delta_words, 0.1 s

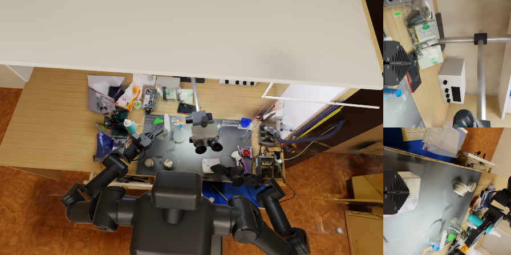R 140 1267 249, -80 51 32, 10 -40 91, 0. L -160 1217 490, 61 19 77, 79 0 -62, 0. Camera 1326, 1 93 36, 100 -1 0

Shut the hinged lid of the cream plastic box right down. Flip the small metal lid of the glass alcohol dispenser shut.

R left 1 up 1 near 5 ccw 1 tipright 1 open 1 L left 2 up 1 near 1 tipaway 0 open 16
